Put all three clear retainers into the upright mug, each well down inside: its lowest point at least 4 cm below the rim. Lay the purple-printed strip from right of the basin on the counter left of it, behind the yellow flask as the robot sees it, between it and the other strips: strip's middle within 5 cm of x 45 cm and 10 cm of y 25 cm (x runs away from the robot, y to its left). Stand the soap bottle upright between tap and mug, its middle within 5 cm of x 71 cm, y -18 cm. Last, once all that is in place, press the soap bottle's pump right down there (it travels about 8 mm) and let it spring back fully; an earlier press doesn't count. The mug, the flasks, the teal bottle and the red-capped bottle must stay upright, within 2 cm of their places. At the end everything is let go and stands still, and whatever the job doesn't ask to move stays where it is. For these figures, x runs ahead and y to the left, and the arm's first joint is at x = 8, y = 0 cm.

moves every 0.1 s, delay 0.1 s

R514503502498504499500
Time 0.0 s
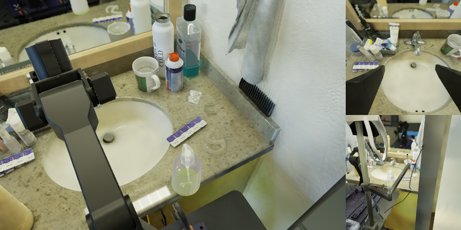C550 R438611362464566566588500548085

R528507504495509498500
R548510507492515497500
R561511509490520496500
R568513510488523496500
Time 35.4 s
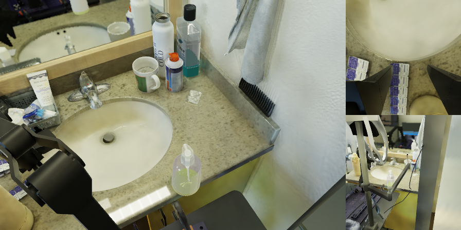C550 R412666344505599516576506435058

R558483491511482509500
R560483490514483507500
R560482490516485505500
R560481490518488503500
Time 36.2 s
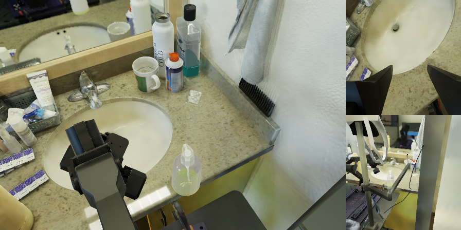C550 R462649337484581556591534476058

R563483490521507487500
R561482491519511483500
R560482491518513480500
R554482493514513478500
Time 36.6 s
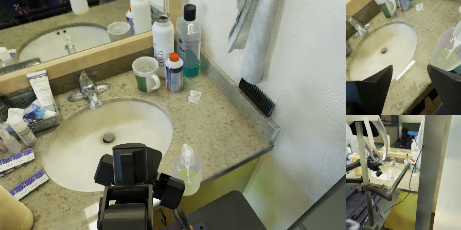C550 R487642333509564577594521472058

R550484495511513478500
R537487498507510482500
R527492499504507487500
R512495501502503493500
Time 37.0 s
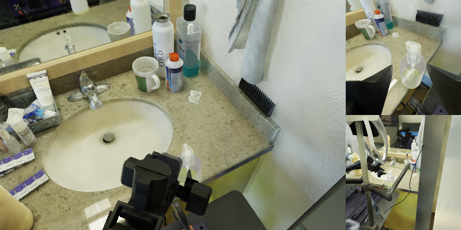C550 R502636332532549581592503461058

R504499500
hold
hold
hold
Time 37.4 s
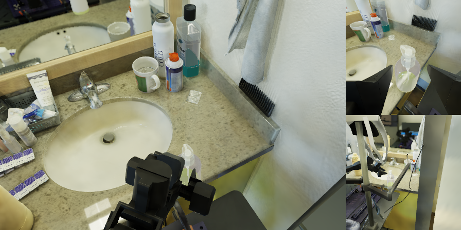C550 R504636332536547581592499460058

hold
R504505509
R507511518
R509513522
R509511521
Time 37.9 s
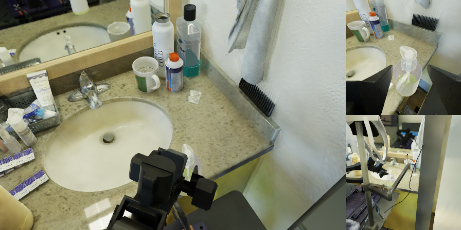C550 R505638336536547581592499460058

R508509519
R508508518501499500500
R504505510501499500460
R501501503500500500460
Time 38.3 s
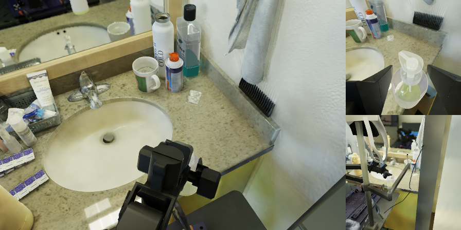C550 R509642343535547581592500460051

R500500500499500500474
R501499500500500500488
R501500500500500500489
R500500500500500500489
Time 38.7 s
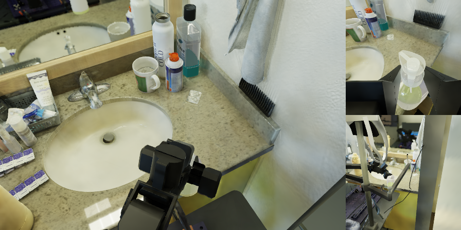C550 R509643344535548580592500460029

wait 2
R500490500
R500482500
R500479500
R500480500
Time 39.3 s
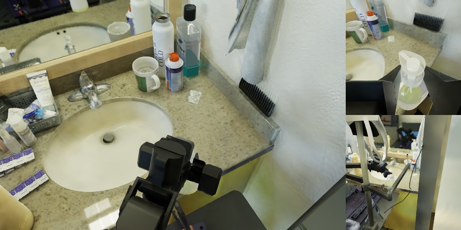C550 R509639344535548580592500460029

R500488500
R500495500
hold
hold
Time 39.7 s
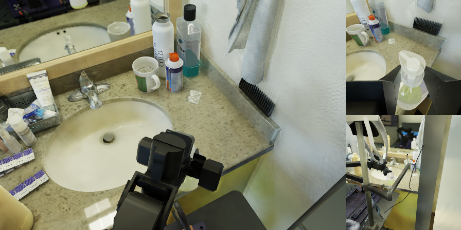C550 R509635344535548580592500460029

hold
R493498511501496500490
R486498522501492500490
R476498537501486499490
R469498547501483500490
R464499554500483500490
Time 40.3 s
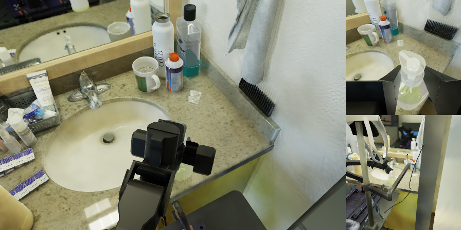C550 R500635357521548585597500476029

R463498555500484500490
R463498555501486500490
R464499555501488500490
R464498555501489500490
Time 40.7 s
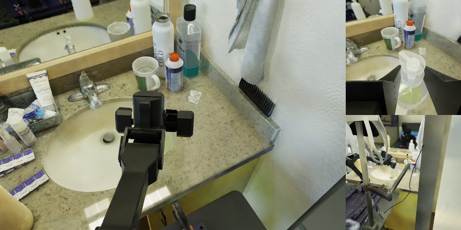C550 R487635376505548588600500494029

R464498555500490500490
R464498555500492500490
R463497555501492500490
R464497554501493500490
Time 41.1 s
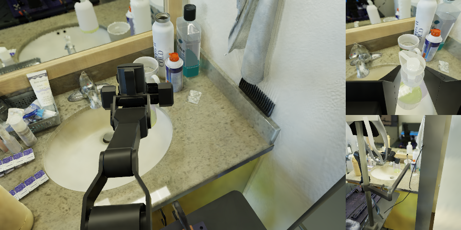C550 R472635398493548588600500508029

R465497554500493500490
R466497554500494500490
R467497554500495500490
R474498553501497500490
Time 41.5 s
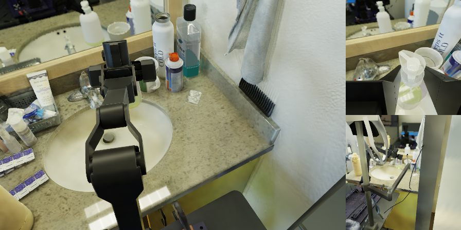C550 R458635420486548587599500516029

R479498552
R486499549
R491499547
R495504535
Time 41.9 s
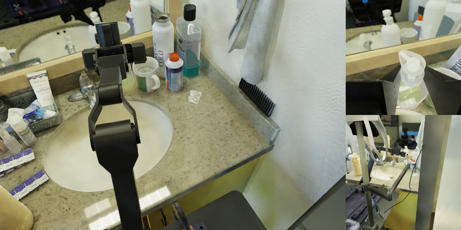C550 R451636441484547587598500518029

R498508524
R499514512
R500516505
R500515501
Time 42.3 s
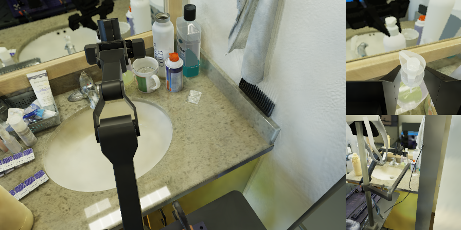C550 R450641449484547587598500518029

R501512501
R501506500500500500535
R501503500500500500535
R500502499499500500527
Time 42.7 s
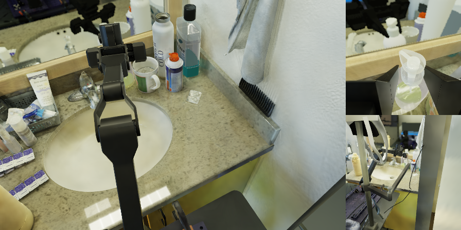C550 R450643450484547587598500518047

R500502499499500500505
hold
R500500500
hold
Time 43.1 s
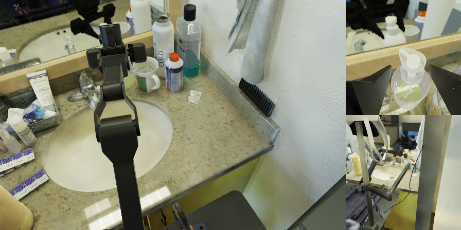C550 R450644450484547587598500518062

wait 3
R500486498
R500474496
R501467495500500500495
R502468495499500500495
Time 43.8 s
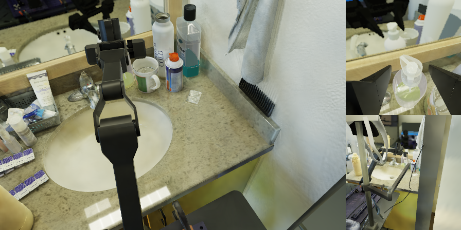C550 R450637449484548586598500518062

R501477497498500500483
R501484498496500499490
R500493499496500499477
R500498500496500499491
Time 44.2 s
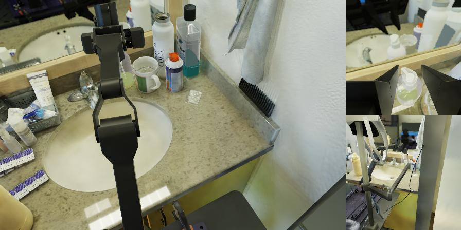C550 R450628448484551585598500518037

R500503500498500500475
R500505500499500500492
R500507500499500500484
R500507500
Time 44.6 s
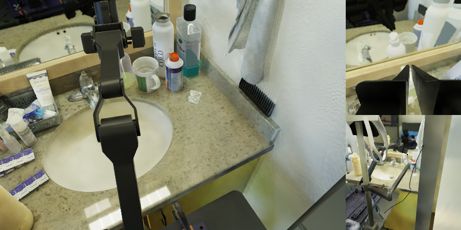C550 R450630448485553583598500518008

R501511500500500500492
R501516499
R500518499
R501522498
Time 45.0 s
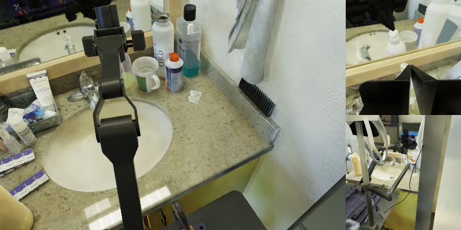C550 R450632448484552584598500518000

R501526498
R500528497
R501523498
R501519498497500499500
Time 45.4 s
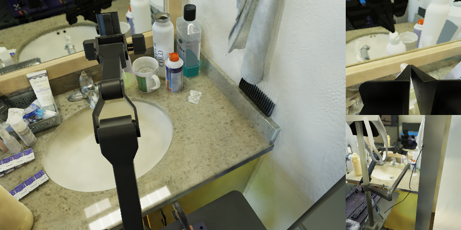C550 R450634448484547587598500518000

R501518498496500499500
R501518498495500499500
R501518498495500499500
R500517498496500499500
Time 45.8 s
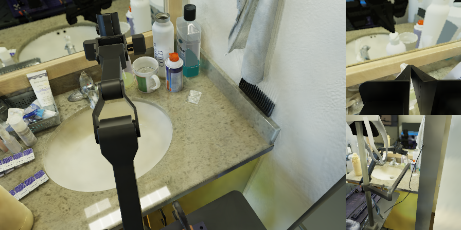C550 R450634448484547587598500518000

R500518498496500499500
R501517498496500499500
R501519498496500500500
R501519498496500500500
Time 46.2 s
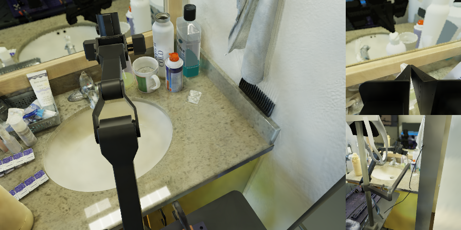C550 R450634448484547587598500518000

R501517498496500499500
R501519498495500499500
R501518498495500499500
R501518498496501499500
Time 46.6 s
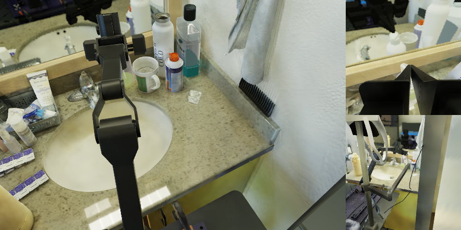C550 R450634448484547587598500519000

R501517498496501499500
R500518498496500499500
R500517498496500499500
R501518498495500499500
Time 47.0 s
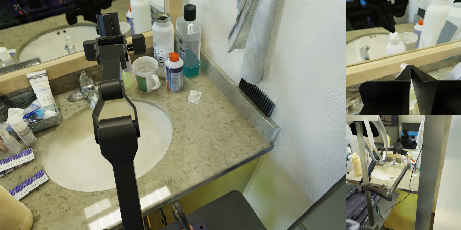C550 R450634448484547587598500518000

R500507499495500500500
R500495500496500499500
R501487500497500499514
R501480499498500499506
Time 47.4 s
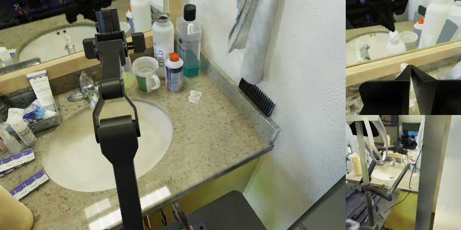C550 R450632448484550585598500518000

R502483493498500500509
R503482487
R504485480500500500522
R505487475499500500512
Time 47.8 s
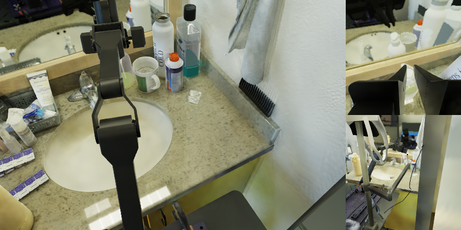C550 R451626443485553583598500518015

R505487472500500500524
R505486472500500500513
R505487473500500500523
R506488474500500500511
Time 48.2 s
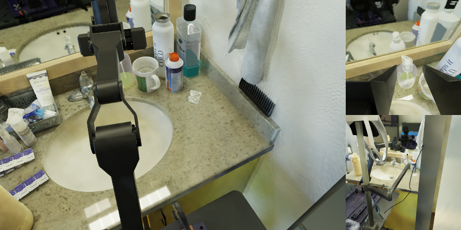C550 R453621434485553583598500518043

R504491479500500500514
R503493485
R502497493
R501499498
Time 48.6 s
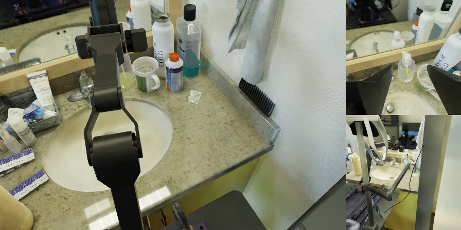C550 R454617426485553583598500518057

R500500500
hold
hold
hold
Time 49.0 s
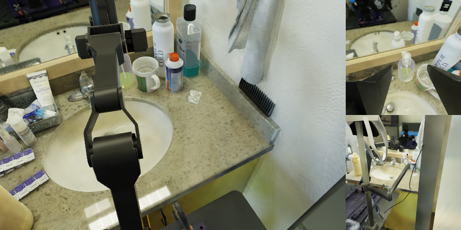C550 R455617426485553583598500518057

hold
hold
hold
hold
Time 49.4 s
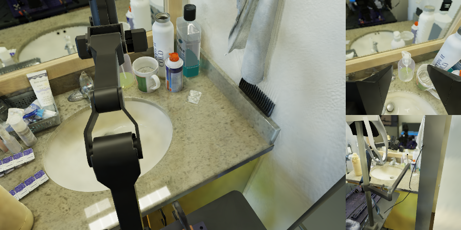C550 R455617426485553583598500518057

hold
hold
hold
hold
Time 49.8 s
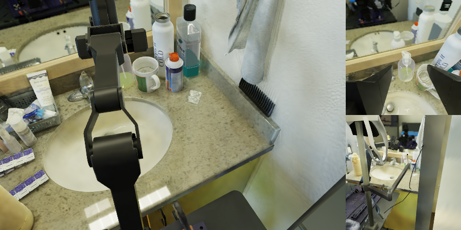C550 R455617426485553583598500518057

done
